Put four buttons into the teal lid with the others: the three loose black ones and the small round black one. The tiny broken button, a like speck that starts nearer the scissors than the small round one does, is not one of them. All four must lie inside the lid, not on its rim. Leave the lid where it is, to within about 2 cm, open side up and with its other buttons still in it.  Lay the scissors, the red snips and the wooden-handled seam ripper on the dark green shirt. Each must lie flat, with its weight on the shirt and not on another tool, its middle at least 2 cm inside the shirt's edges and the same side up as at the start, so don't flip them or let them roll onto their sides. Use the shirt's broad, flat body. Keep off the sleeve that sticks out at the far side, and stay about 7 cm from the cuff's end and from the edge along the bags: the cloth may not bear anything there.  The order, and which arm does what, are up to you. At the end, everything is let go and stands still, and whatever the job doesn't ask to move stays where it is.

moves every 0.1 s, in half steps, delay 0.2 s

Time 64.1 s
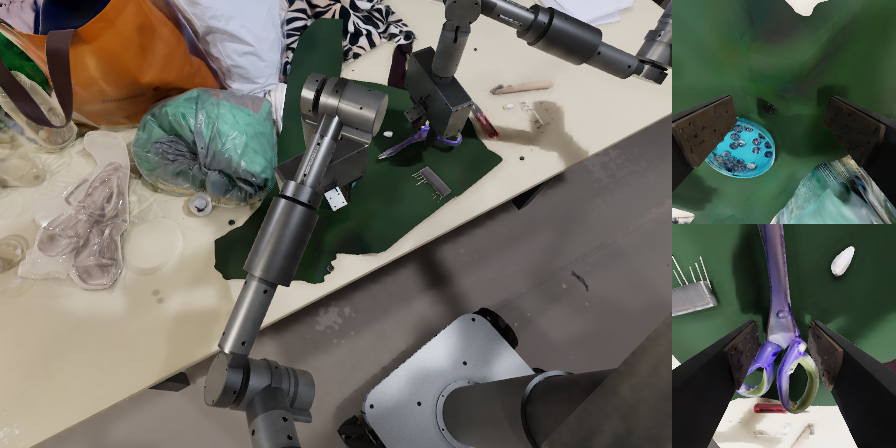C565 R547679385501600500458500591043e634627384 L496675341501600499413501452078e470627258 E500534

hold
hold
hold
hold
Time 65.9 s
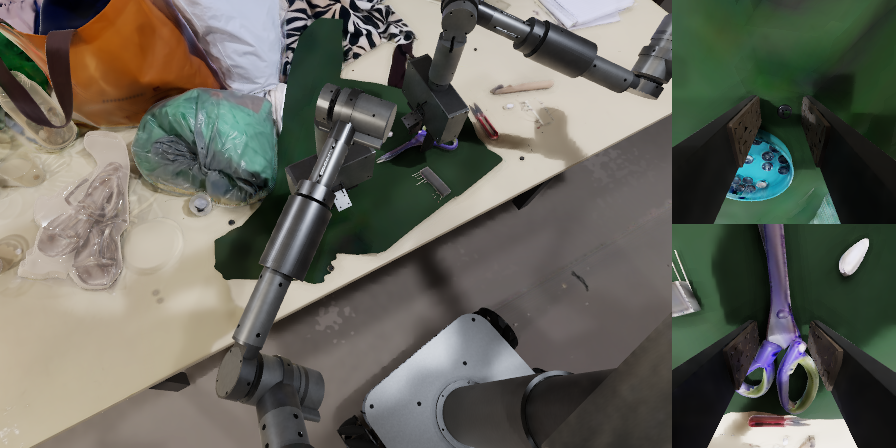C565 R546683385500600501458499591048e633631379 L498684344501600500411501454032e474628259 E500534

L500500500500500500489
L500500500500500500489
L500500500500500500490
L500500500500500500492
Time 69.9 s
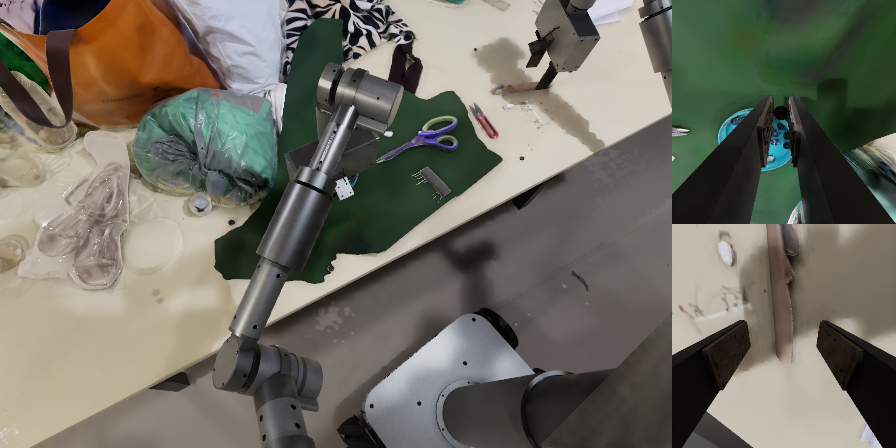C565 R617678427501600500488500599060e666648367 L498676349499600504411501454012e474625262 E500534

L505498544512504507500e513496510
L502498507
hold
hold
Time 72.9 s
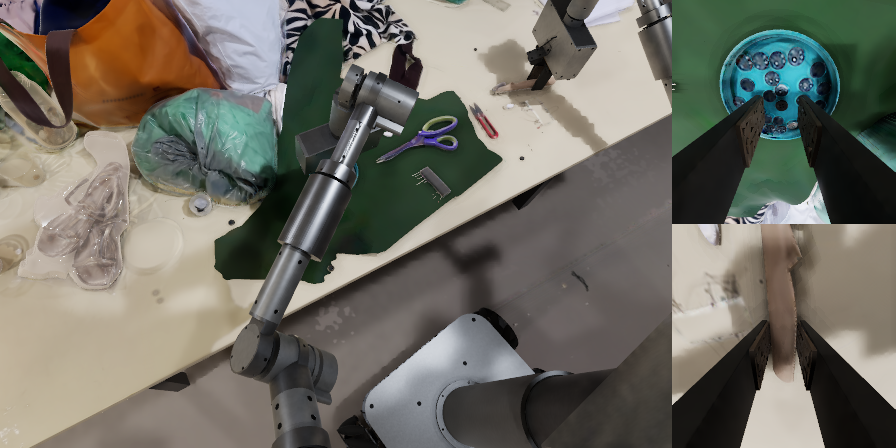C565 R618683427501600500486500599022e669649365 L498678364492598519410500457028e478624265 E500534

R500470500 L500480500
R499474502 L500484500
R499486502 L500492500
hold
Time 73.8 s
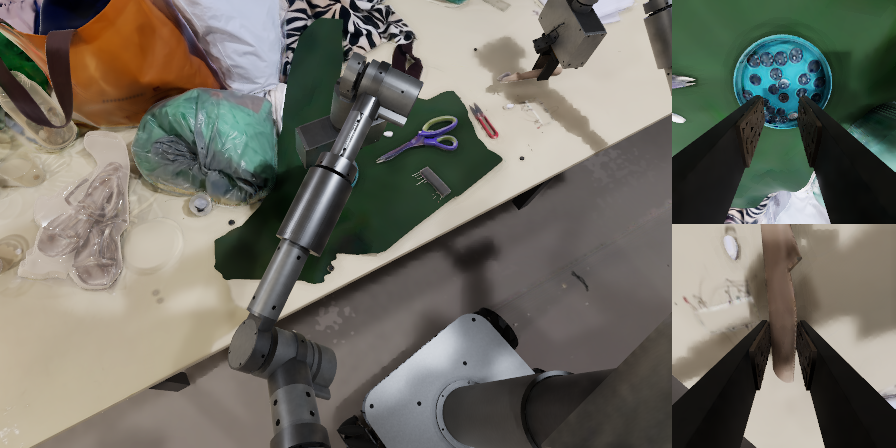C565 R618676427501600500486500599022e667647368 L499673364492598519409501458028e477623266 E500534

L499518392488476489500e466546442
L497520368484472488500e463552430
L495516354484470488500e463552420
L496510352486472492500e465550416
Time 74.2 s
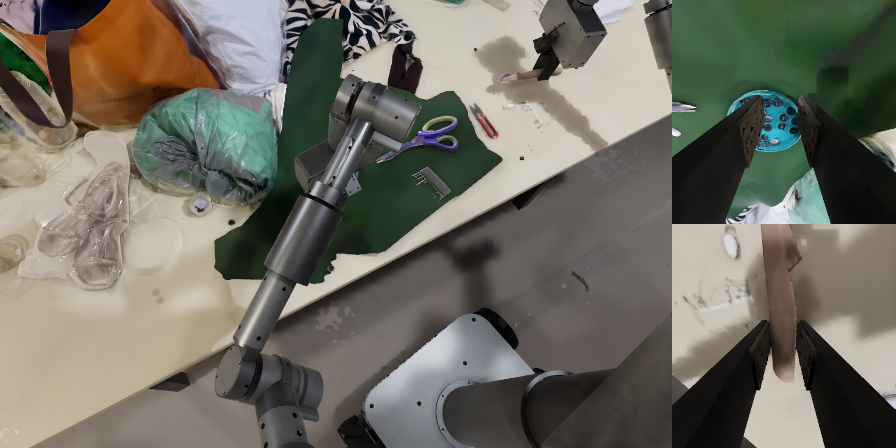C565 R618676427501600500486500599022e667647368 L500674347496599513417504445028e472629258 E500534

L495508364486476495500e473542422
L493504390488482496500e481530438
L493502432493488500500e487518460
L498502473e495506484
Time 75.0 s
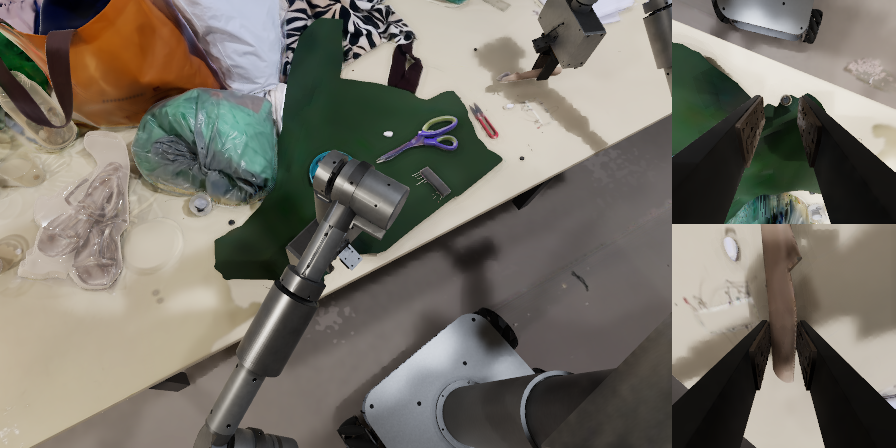C565 R618676427501600500485500599022e665647369 L498676312500600500432500427028e465640239 E500534

R477502497e489498504
R415506486498496503500e461490515
R342508471495492506500e425476526
R289506451492492507500e395462533
R270500437495494504500e378448536
R277494430e375434533
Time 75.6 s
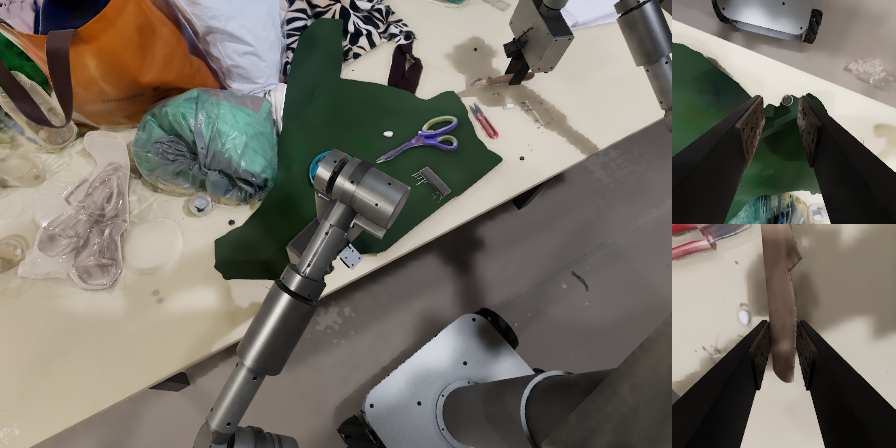C565 R596677423498600497484502599022e657643372 L499676313500600500432500427028e465640239 E500534

R308488433502500497500e382428527
R347484447506506495500e396428519
R390484467509508494500e420438510
R438488483505506496500e452460504
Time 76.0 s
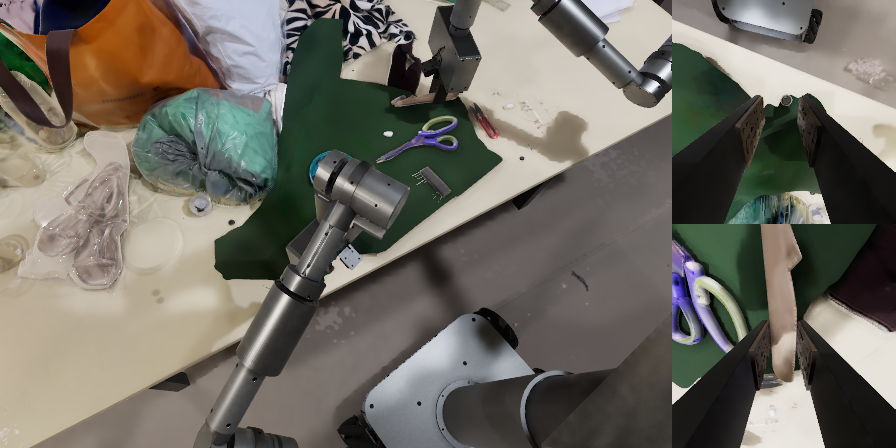C565 R553677409499600497485503599022e633632378 L498676312500600500432500427028e465640239 E500534

R476492495e482484501
R496498499
hold
hold
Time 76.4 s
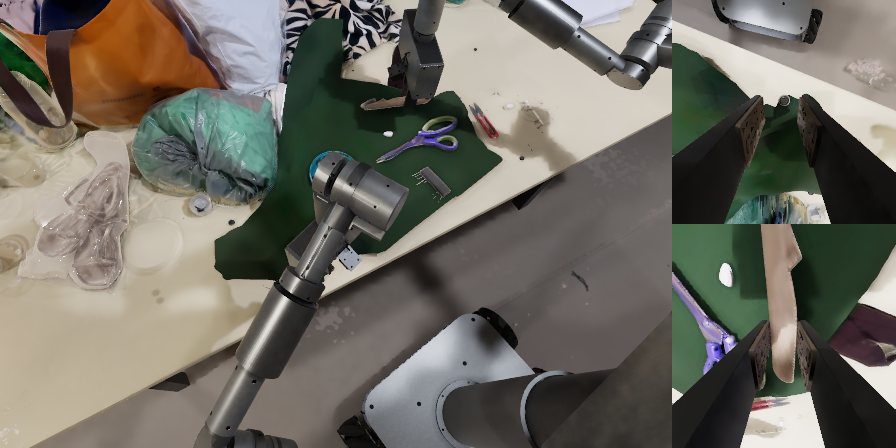C565 R540675406500600500487500599022e623624379 L498676312500600500432500426028e465640238 E500534

hold
R500512500 L500512500
R500524500 L500522497
R502528501 L499528494500500497500
R500528500 L498528496
R500528500 L498526496
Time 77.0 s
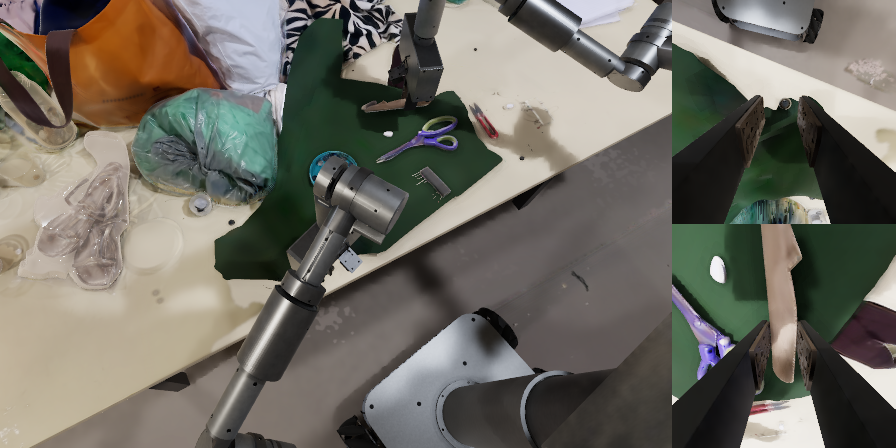C565 R540679406500600500488500599022e623625378 L499679312501600500432501426028e465641236 E500534

R500518500 L500516497
R500510500e498512486 L500510497
R500508500e497512485 L498510499
R500506497500500500517 L500506500500500500494
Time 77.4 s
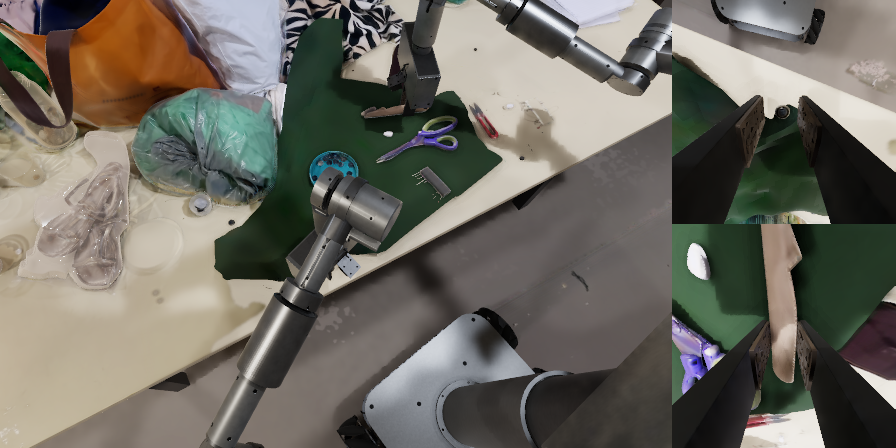C565 R540682406500600500488500599022e624626377 L498683311502600500433501426028e465642234 E500534

R501502498502500501517 L500502500500500500494
R500500500500500500506 L500500500500500500489
L502500501500500500489
L500500500500500500491
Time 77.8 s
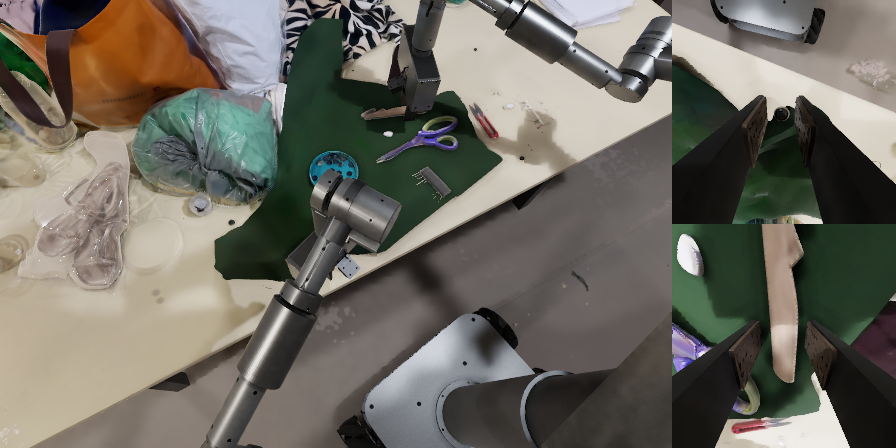C565 R541684406500600500488500599038e623628376 L498684311502600500433501426017e465642234 E500534

L500500500500500500492
L500500500500500500493
L500500500500500500495
L500500500500500500495
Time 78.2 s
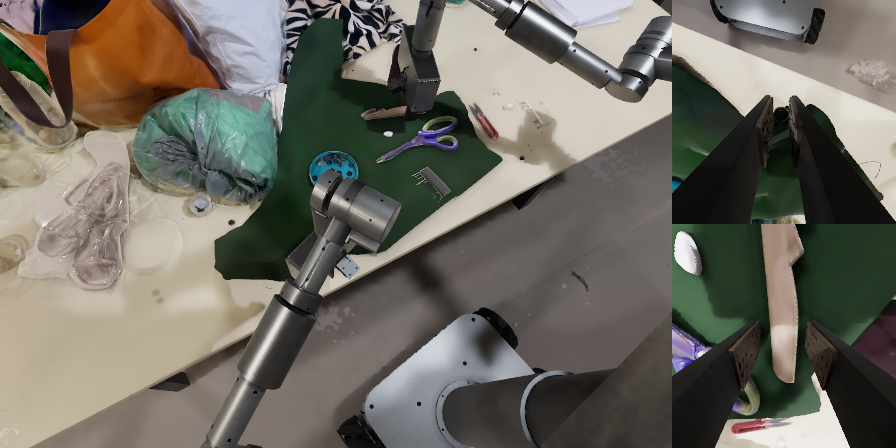C565 R541684406501600500488500599038e623628376 L498684311501600500433501426012e465642234 E500534

R500488500 L500490500500500500504
R500476500 L500480500
R500470500 L500478500
R500470500 L500478500
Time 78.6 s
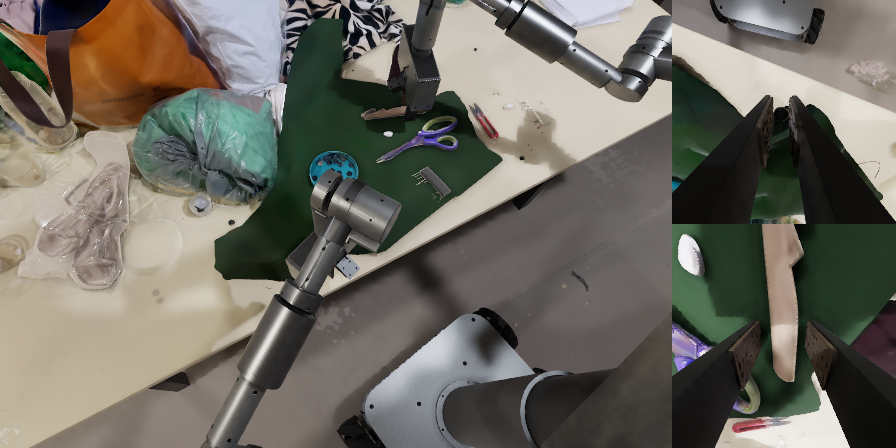C565 R541682406501600500488500599038e623627376 L498684310501600499433500426012e465642234 E500534

R500470500 L500478500
R500470500 L499478502
R500474500e492498494 L499480502
R499486502e493502492 L500488500
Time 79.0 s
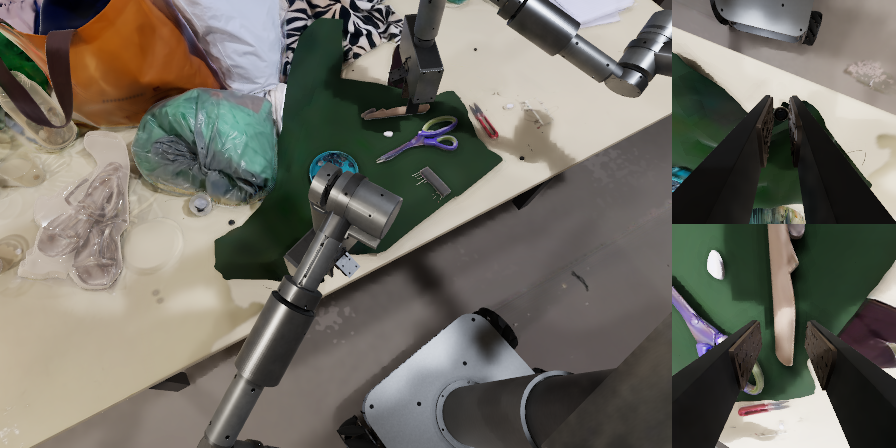C565 R541676406501600500488500599038e622626377 L498679311501600499433500426012e465641235 E500534

R498496499
hold
hold
hold
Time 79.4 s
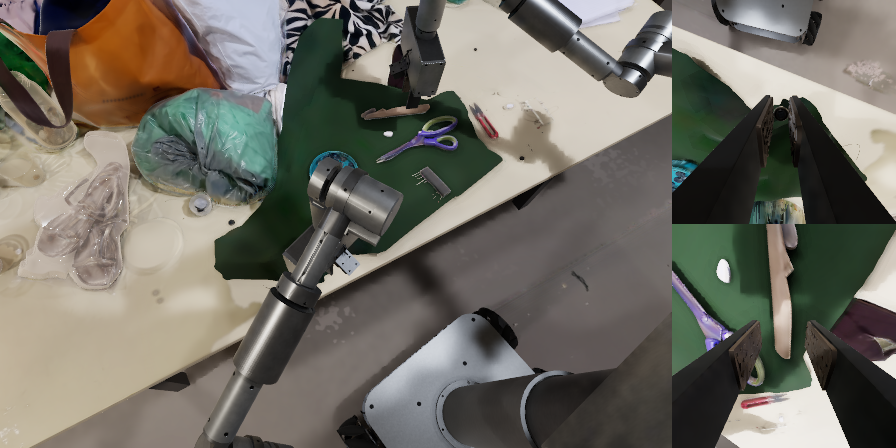C565 R541674406500600500489500599038e622626376 L498678311501600499433500426012e465641236 E500534

R503500500500502500500e503504500
R512502497500510500500e511512498
R525504494500522500500e521522496
R540508490497534500500e530532490
R550508490497542500500e537538488
R560510490498548499500e544542486
R568508489498554499500e549544482
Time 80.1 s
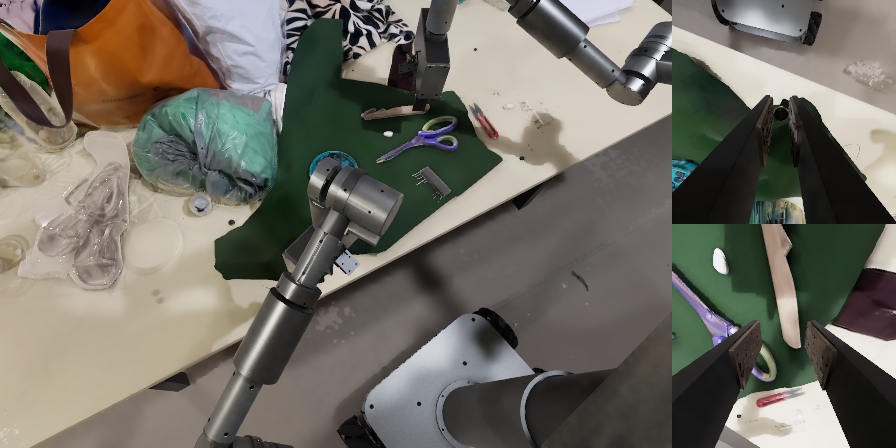C565 R548674404500600499512501599038e627631374 L498678311501600499433500426012e465641236 E500534

R576506490497560500500e554546478
R582506492500562500500e558546476
R586504493501562498500e557542475
R586502493501560498500e555538474
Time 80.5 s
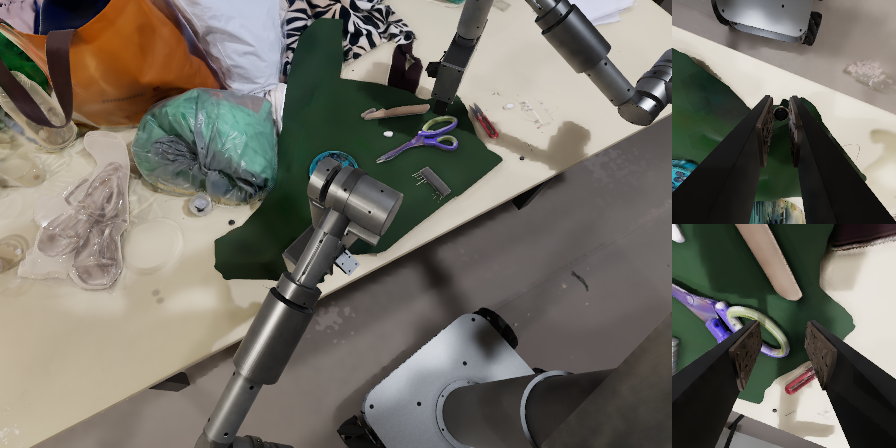C565 R561675402499600499548502588038e636639371 L498678311501600499433500426012e465641236 E500534

R582502492500556500500e551532476
R575500494500550500500e545526477
R564498496501542498500e537520481
R548500496501532498500e527514485
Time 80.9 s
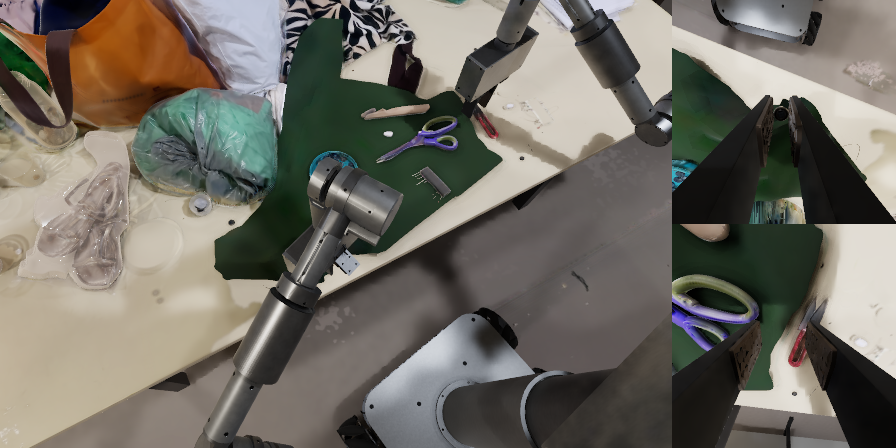C565 R579675401499600500583501555038e647646366 L498678311501600499433500426012e465641236 E500534

R528500496501518498500e514508491
R511500498500508500500e505502496
hold
hold
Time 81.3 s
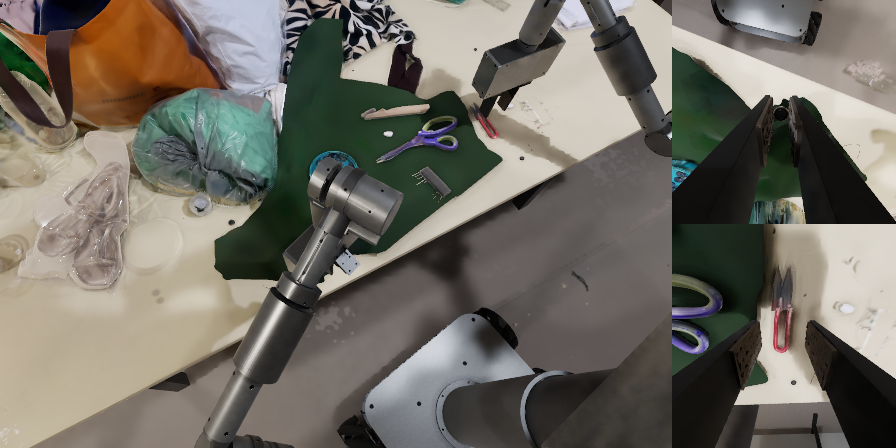C565 R586675400500600500591500542038e652649363 L498678311501600499432500426012e465641236 E500534

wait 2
L501500516502504501500e503496510
L504500558508510503500e510488530
L506500608514518505500e520476556
L509494647521526509500e532466574
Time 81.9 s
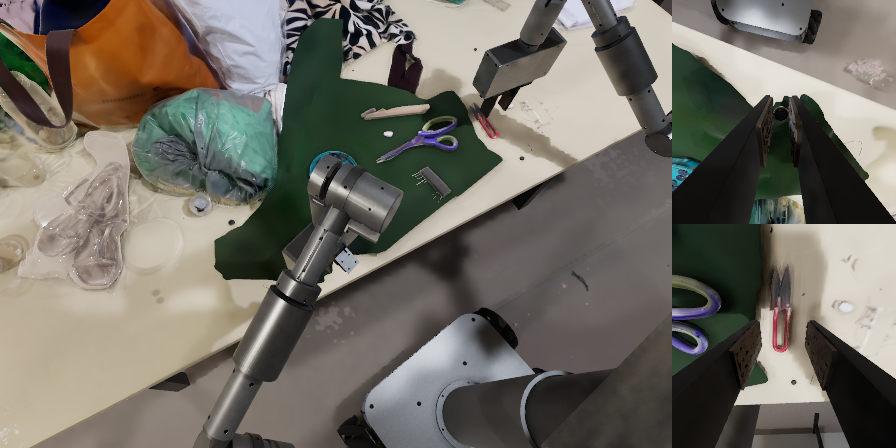C565 R586675400500600500591500542038e652649363 L497677313501600501431501427012e465640238 E500534

L508486662523530513500e537458581
L508480662522532517500e541454581
L507476646520532520500e543454573
L507476613517526518500e536460555
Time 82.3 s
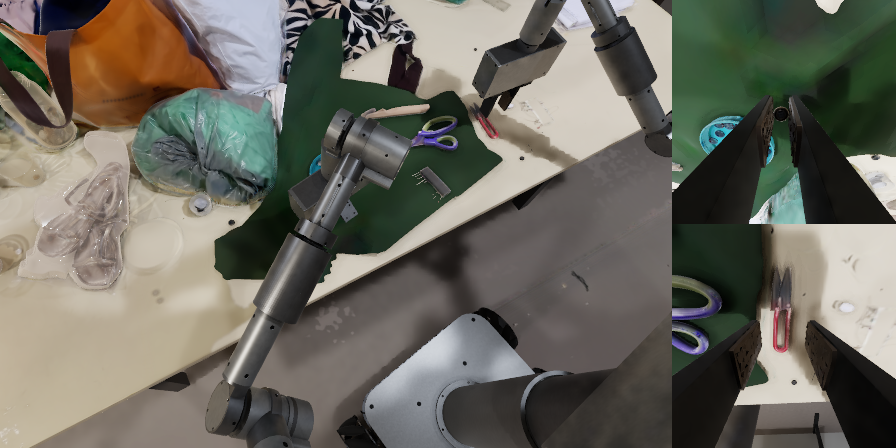C565 R586675400500600500591500542038e652649363 L498677343495599515418505443012e471633252 E500534

L504482568510516510500e522474534
L502492527502506504500e509490514
L501498506
hold
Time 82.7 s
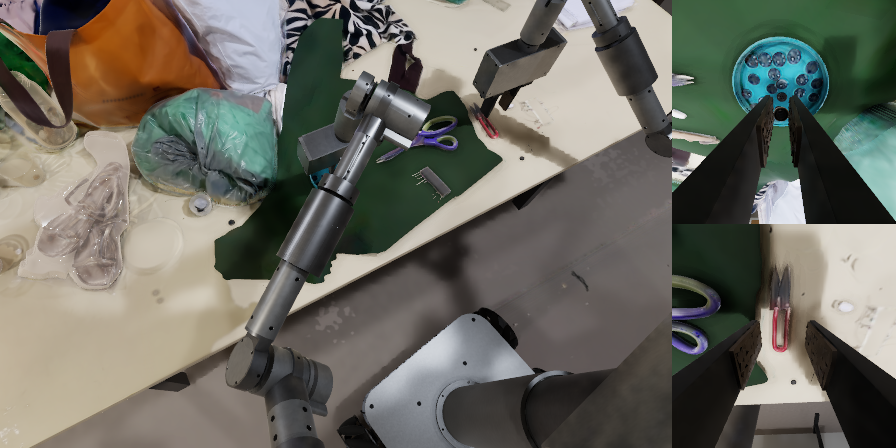C565 R586675400500600500591500541038e652649363 L499673364488596526410501457012e477627262 E500534

hold
hold
R500512497 L500502497
R499522494 L499506494
R499528494 L500508493
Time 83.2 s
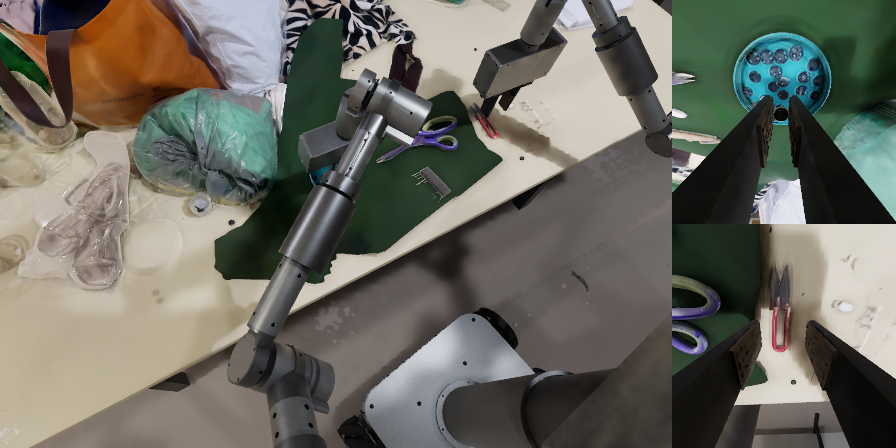C565 R586676400500600500591500541038e652649363 L499673364488596526410500457012e477626263 E500534

R499528494 L500508493
R499528494 L500510493
R499526494500500497500 L499508494
R500524497 L500514490
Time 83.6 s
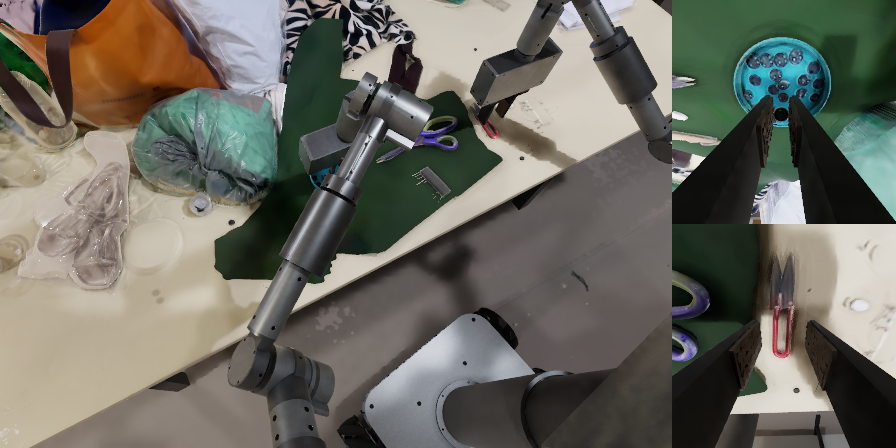C565 R586680399499600500591500541038e654651360 L499674363488596526410500457012e477627262 E500534

R501522498 L502520484
R501514498 L500514487
R500510500 L500514487
R500510500 L501518486
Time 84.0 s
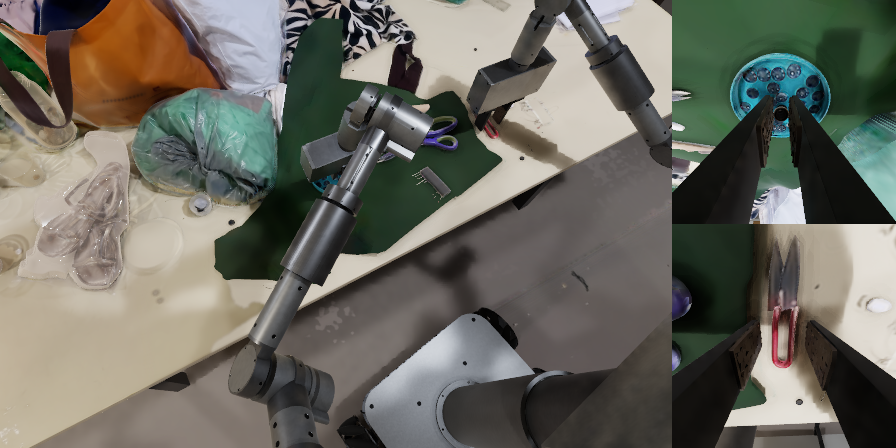C565 R586685398500600500591500541038e655652359 L500677360488596526409500458012e477630259 E500534

R500508500 L500516487
R500504500500500500494 L499508494500500500516
R500502500500500500494 L500502500500500500516
R501502498500500500489 L500500500500500500507
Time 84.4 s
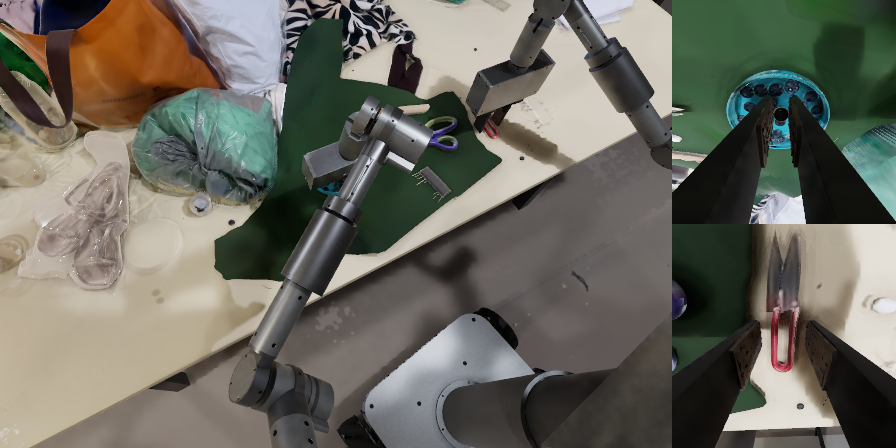C565 R586686398500600500591500541035e655652358 L500680358488596526409500458021e477632258 E500534

R503500500500500500489
R502500501500500500489
R502502501498500499489
R503502500498500499489
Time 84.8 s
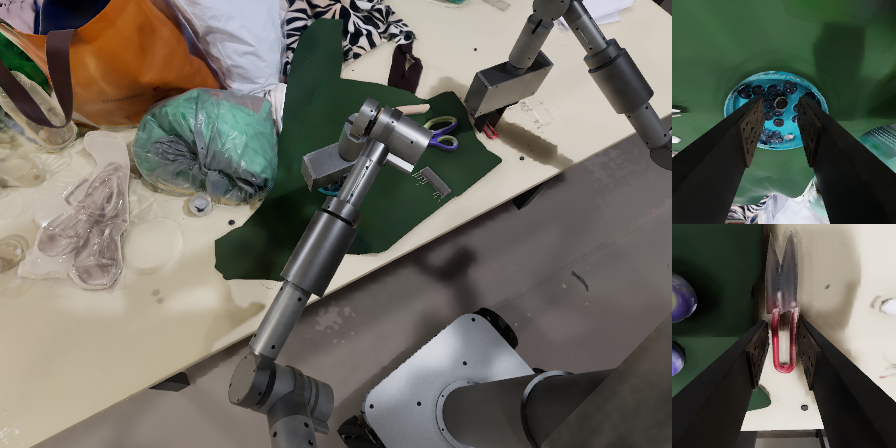C565 R584686398499600500591501541023e655652358 L500680358488596526409500458028e477632257 E500534

R503502500500500500490
R502502501501500498494
R502502501501500498494
R502490501500500500494 L500492500
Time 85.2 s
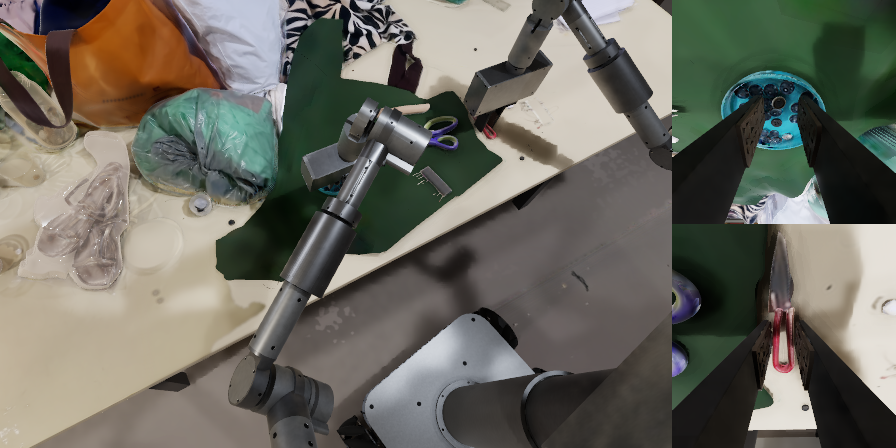C565 R584686398499600500591501541020e654652358 L500680358488596526409500458028e477632257 E500534

R503478500500500500504 L500484500
R503472500 L500480500
R502472501 L500480500
R499470502 L500480500
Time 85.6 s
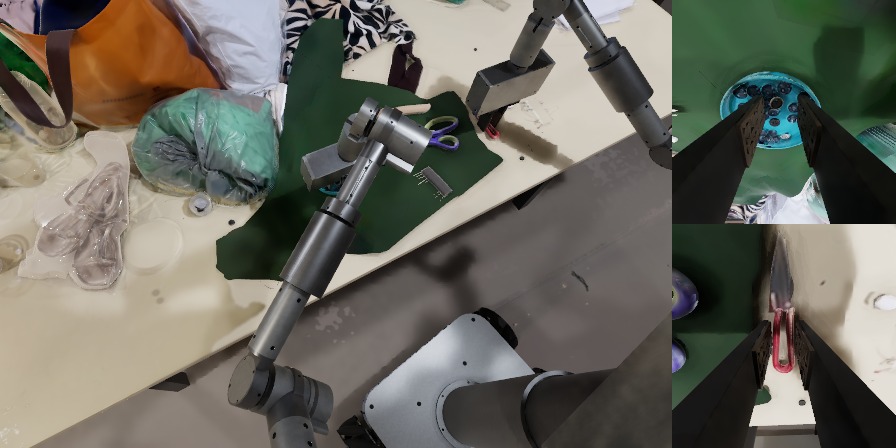C565 R586684397501600500591500541020e654652359 L500679357488596525410500457028e476631257 E500534

R499470502 L500480500
R500472500 L500480500
R500474500 L502482501
R498486499 L500490500
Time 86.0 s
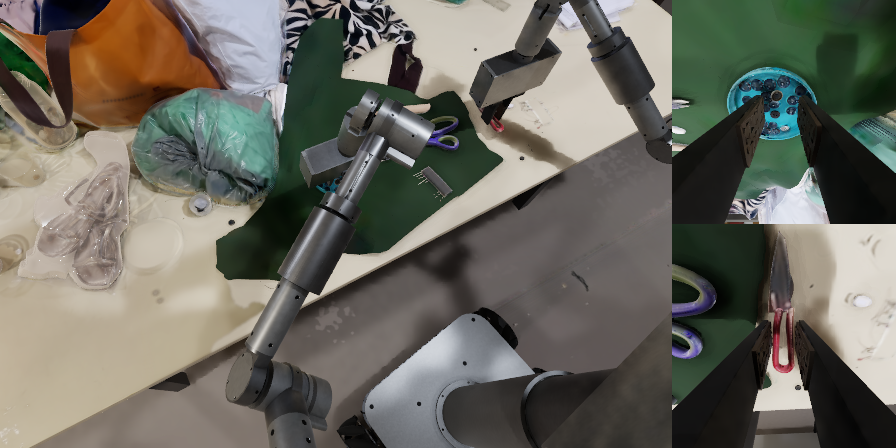C565 R586678398501600500591499541020e652650361 L500675357488596525409500457028e476630258 E500534

R499496502
hold
hold
hold
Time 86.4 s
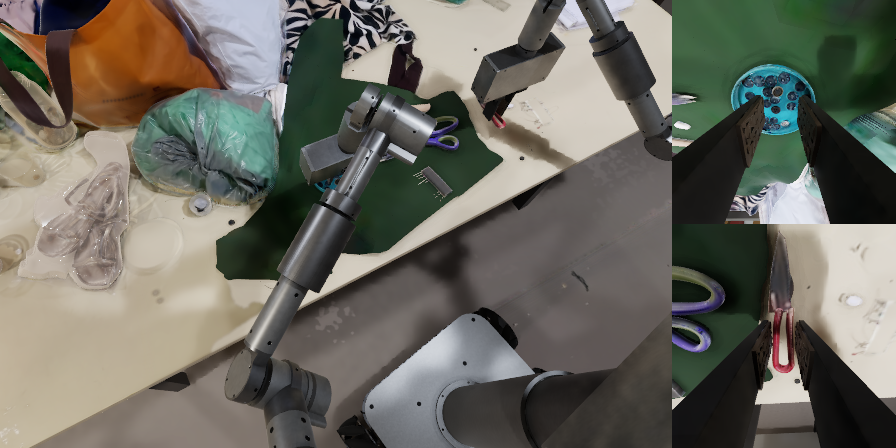C565 R586676398501600500591499541020e651650362 L500673357488596526409500458028e476630258 E500534

R492500491 L494500495
R482500484 L487502488498502499500
R477498480500502500500 L484502485
R477498480 L484504485496502499500
R479498481500502500500 L485504484
R479500481500504500500 L484502485498502499500
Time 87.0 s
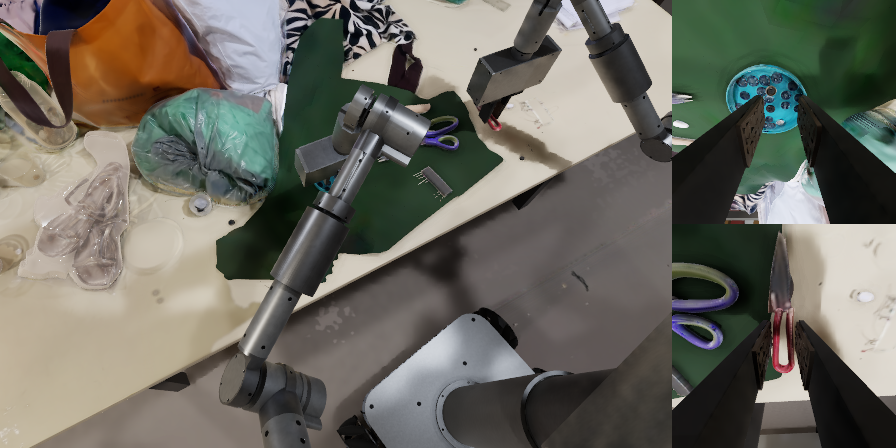C565 R582675395500600500592500540020e649650361 L497672355489596525409500459028e474630257 E500534

R477500480 L482502484497502498500
R484498485 L487502488
R484498485500502500500 L488502489
R482500484 L484502488497502500500
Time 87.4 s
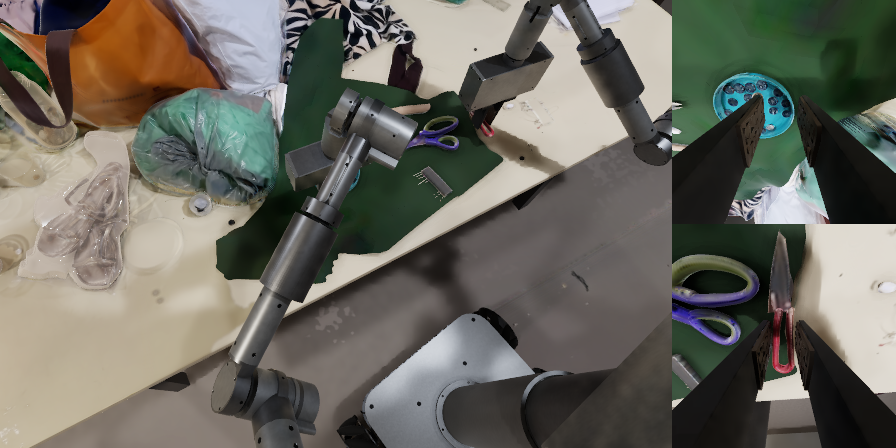C565 R578675391500600500592500538020e645650359 L494673353490597523409500459028e471631255 E500534

R479500481500502500500 L482502487
R477500480 L482502487497502498500
R477498480500502500500 L481504485
R479498481 L481502485497502500500
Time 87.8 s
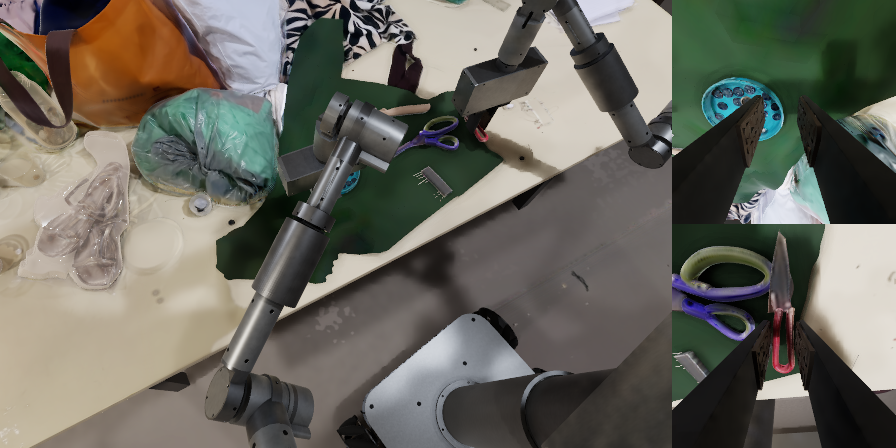C565 R574675388500600500593500537020e642650357 L491673350491597522408500461028e470631254 E500534

R479500481500504500500 L482502487496502499500
R482500487 L489502492
R482500487 L487502490498502499500
R481500483 L483502489
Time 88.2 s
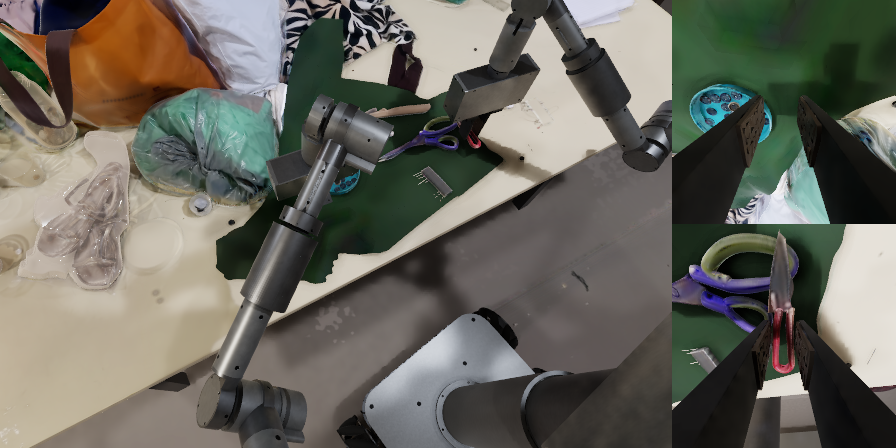C565 R570675384501600500594500534020e639650355 L488674348492598520408500462028e468631252 E500534

R479500479500502500500 L480502487497502500500
R477500480 L481502488496502499500
R477500480500502500500 L481502488
R479498481500504500500 L481502488497502498500
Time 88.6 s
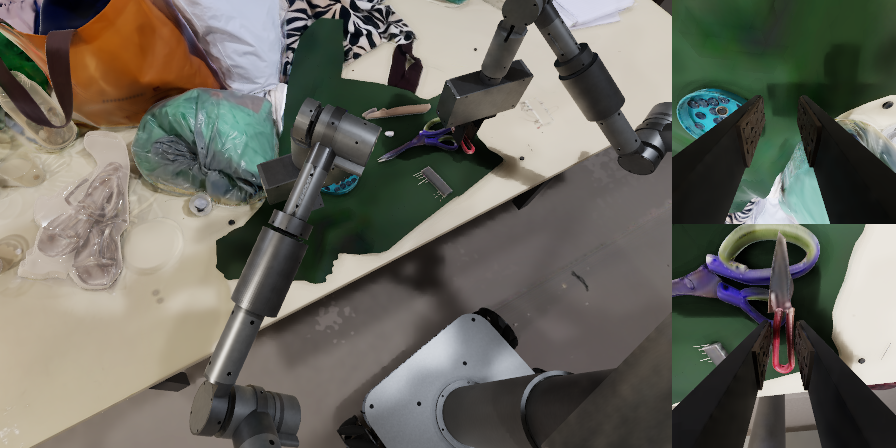C565 R566675380501600500594499533020e635649353 L484674345493598518407500464028e465632250 E500534

R479498481 L480504487
R485500486 L486500492
R484500485500502500500 L486502492497502500500
R481500483 L482502491
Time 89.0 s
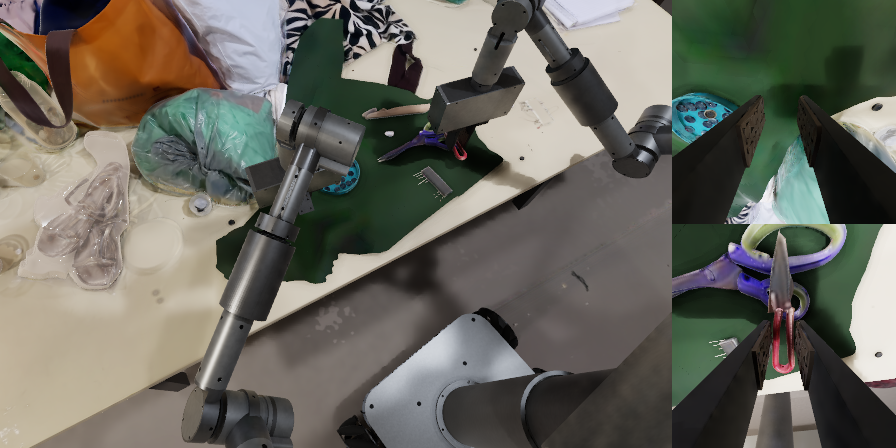C565 R562675376501600500595499531020e632649351 L480675343494598516407500464028e463631248 E500534

R477500480500502500500 L480500490497502498500
R479500481 L480502490
R479500481500502500500 L479502491497502500500
R477500480500504500500 L480502490496504499500
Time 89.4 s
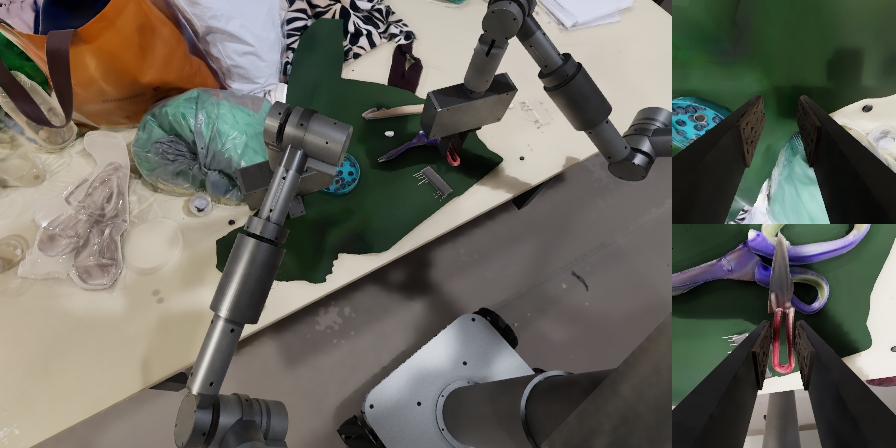C565 R558675373501600500595499530020e629648350 L477675341495599515406500466028e462631247 E500534

R477500480 L480502490
R482500487 L485500494
R485500486500502500500 L485500494498500499500
R482500484 L483502492496502499500
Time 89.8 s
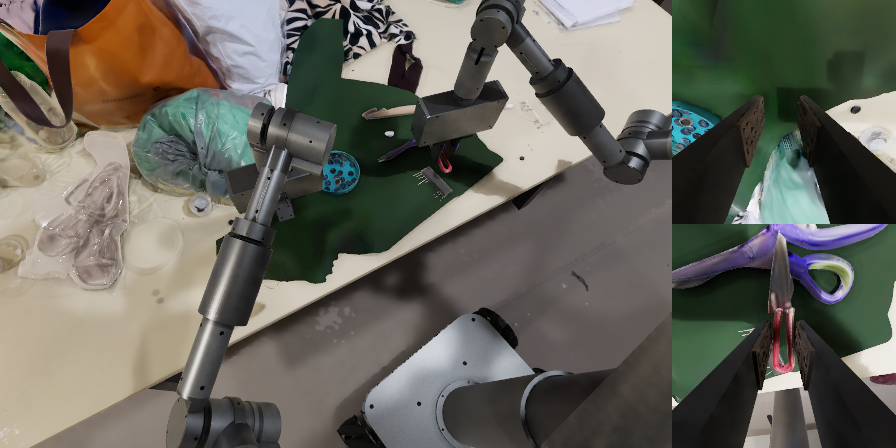C565 R553676369501600500596499528020e626647347 L473675339496599513406500467028e459630246 E500534

R477502480500502500500 L479502491
R477502480 L478500493498502499500
R477500480499502502500 L478502493497502498500
R479500481500504500500 L480502493
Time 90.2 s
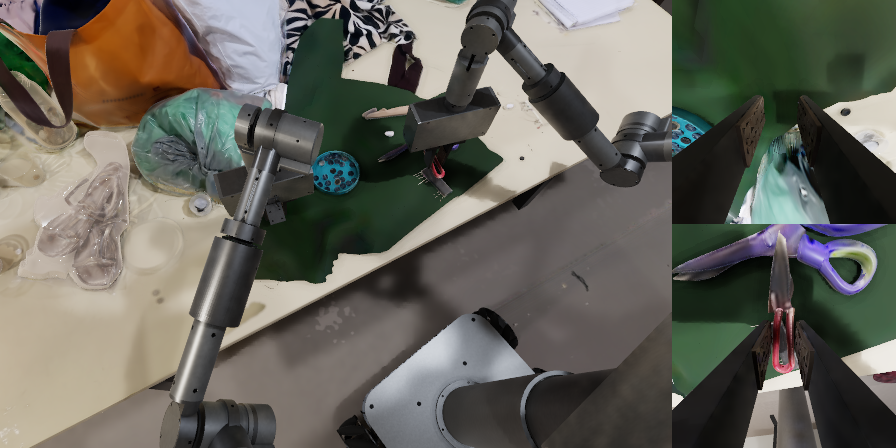C565 R550676366501600500597499526020e623647346 L470676338496599511405500468028e458630245 E500534

R477500480 L480502493497502500500
R484500485 L485500494e481484495
R485500486500502500500 L485500496498502499500e480482497
R482502484 L478500496
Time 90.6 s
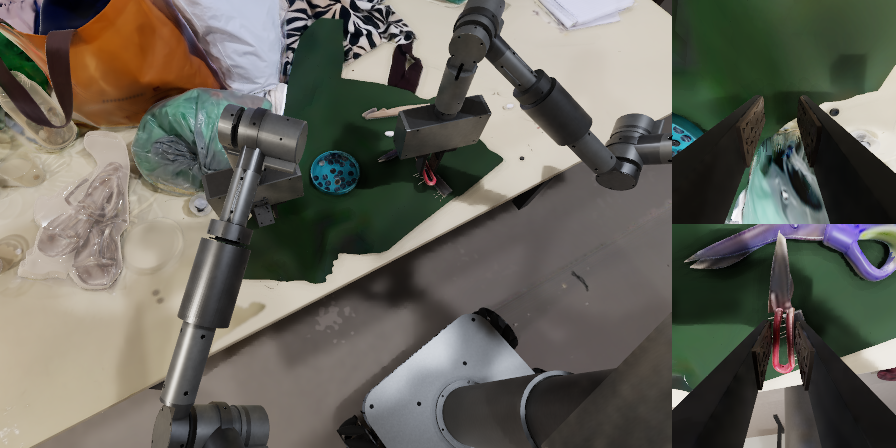C565 R545676362501600500597499524020e620646343 L466676336497600508405500470028e456629244 E500534

R479502481499502502500 L478502496496502499500
R477502480 L478502496
R477500480500502500500 L478500496498502499500
R479500481500504500500 L478500496498502499500e478480496
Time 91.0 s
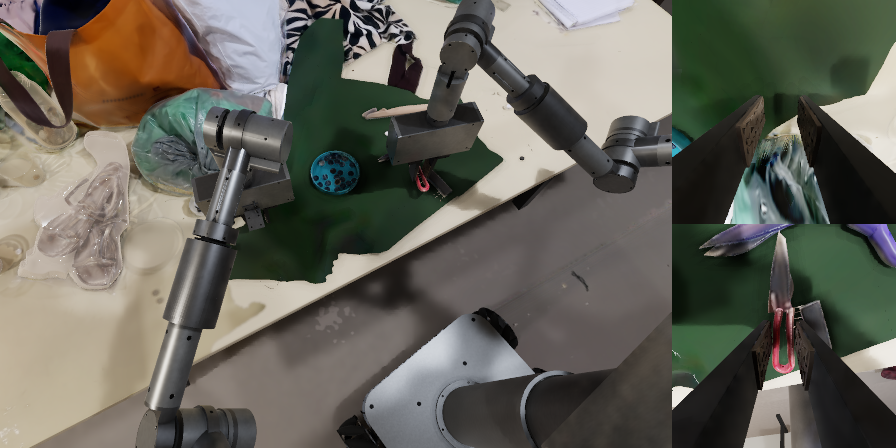C565 R542677359500600499597500523020e618645341 L462678334498600506404500471028e453627243 E500534

R481502483 L480500497496502499500e477476497
R484502485 L482500497
R485500486500502500500 L486500499
R485500486 L486500499
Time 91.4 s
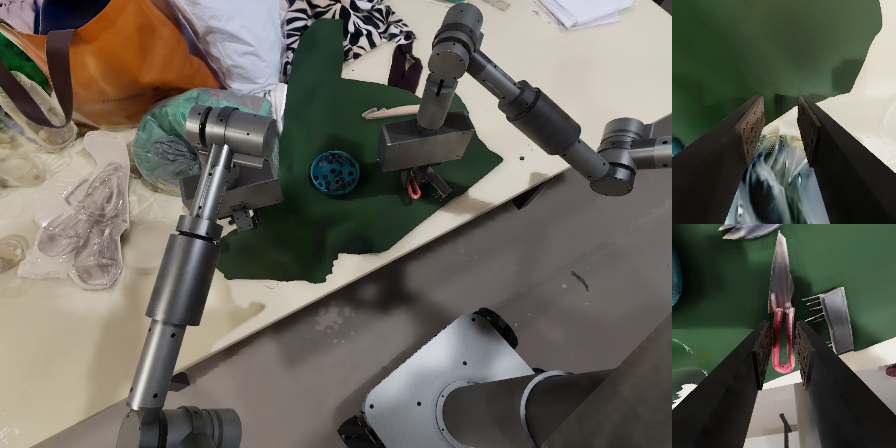C565 R537677355500600499598500521020e615643339 L457678333499600503404500472028e450623243 E500534

R487502488 L486500499498502499500
R487502490 L487500500e483476502
R489502492501502498500 L489500502e482474501
R489500492 L487500500497502500500
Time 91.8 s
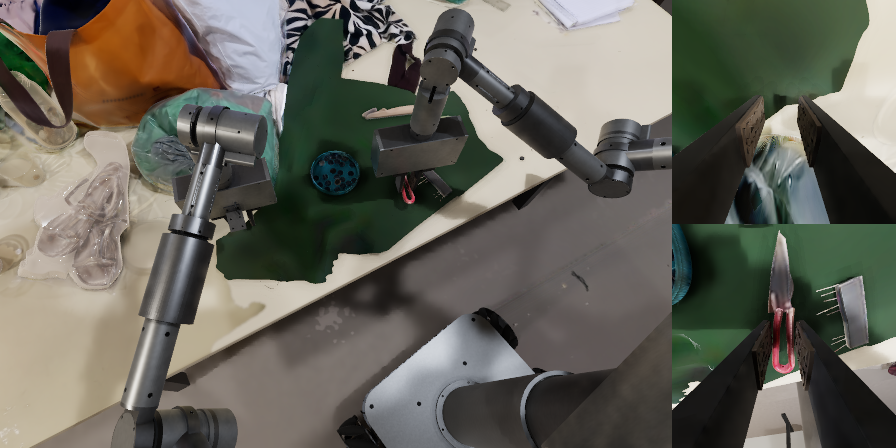C565 R534677352500600499598500520020e613642338 L455678333500600503404501474028e448622243 E500534

R490500490 L490500500
R492500491 L492498501
R492500494500502500500 L492500501
R494500495 L493500500e486482499
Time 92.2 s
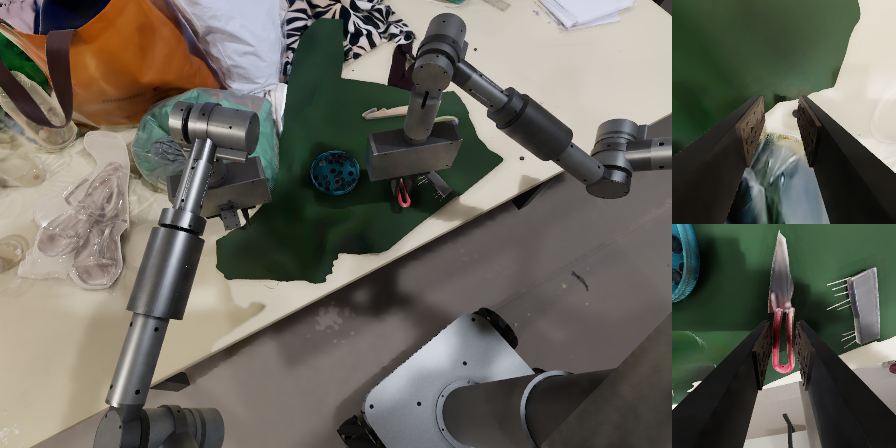C565 R532677351501600499598499519020e611641337 L452678333500600502403500474028e446619243 E500534

R494502495 L494500501e486478499
R494500495 L492498501
R495500496 L494500501498502499500
R495500496 L496500499
